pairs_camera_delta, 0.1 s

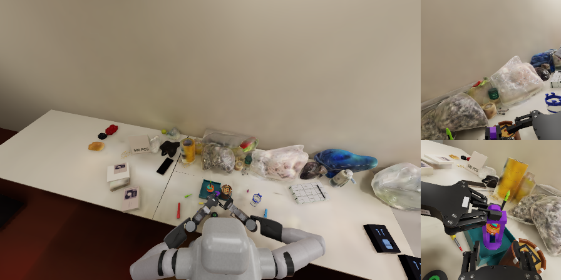R 86 420 1132, -65 -40 65, 68 -70 24, 58. L 48 380 1099, 65 -59 48, 74 65 -20, 10. Camera 1269, 2 -65 -76

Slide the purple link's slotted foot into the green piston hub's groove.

R: position x=-7 y=+2 z=+1 rotation rx=+0.5 ry=-0.5 rz=-0.1 grip=+1 | L: position x=+0 y=+0 z=+0 grip=-10
